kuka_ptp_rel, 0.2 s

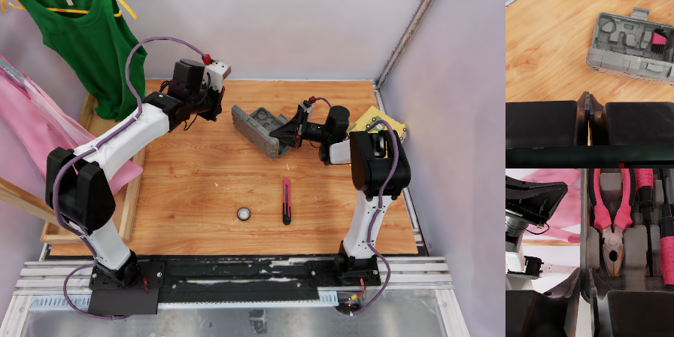R joints 3 118 53 59 -72 82, 387 -112 144, 26 96 -3, 4 -4 -100, 10. L joints -28 104 88 -20 6 4, 446 53 192, 66 -45 -60, -56 -83 0, 0. Camera -101 -30 844, 47 -2 -88, -1 -100 2

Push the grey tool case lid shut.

R: PTP_REL {A1 -1.82, A2 2.51, A3 2.24, A4 3.24, A5 -0.60, A6 4.02}
R: GRIP(0.0)
L: PTP_REL {A1 -1.73, A2 0.16, A3 -1.53, A4 3.72, A5 -0.12, A6 -0.30}
